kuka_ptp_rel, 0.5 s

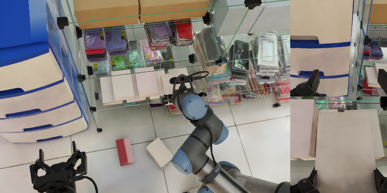R joints -49 -63 -109 -75 70 36, 436 -244 419, 51 -1 -86, -1 -100 0, 79. L joints -142 -50 -98 -65 144 -28, 217 184 699, 94 10 -33, 10 -99 0, 88. Camera -3 -5 1527, 38 -10 -92, -16 -99 4

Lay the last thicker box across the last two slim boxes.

R: PTP_REL {A1 -2.97, A2 -3.62, A3 0.15, A4 4.39, A5 1.23, A6 -2.86}
R: GRIP(69.2)
